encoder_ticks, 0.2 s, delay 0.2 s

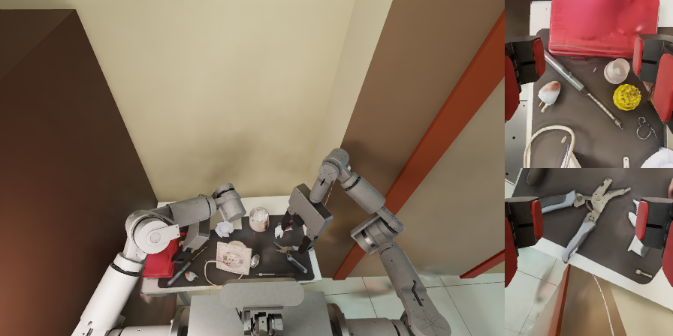R joints -17 87 -143 68 -117 109 -67, 442 -191 156, -1 12 -99, 87 49 5, 106. L joints 153 -116 37 53 53 99 -154, 417 315 166, 1 50 -87, 100 -2 1, 106. Camera -114 32 1259, 66 -3 -75, -3 -100 1
1852,3033,423,2817,712,3290,1284,106,3784,733,2471,2645,2649,3171,297,106

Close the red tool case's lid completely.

done
